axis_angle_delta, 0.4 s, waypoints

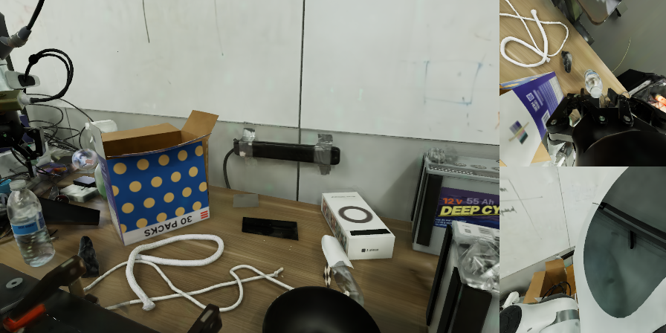R 300 442 219, 0 -1 -100, -74 68 -1, 56. Camera 5 -261 448, 83 42 -36, 45 -89 -3

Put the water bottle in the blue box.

position: 0.3 0.8 -1.8; rotation: 0.64 0.71 -0.28 0.5; gripper: 5.6
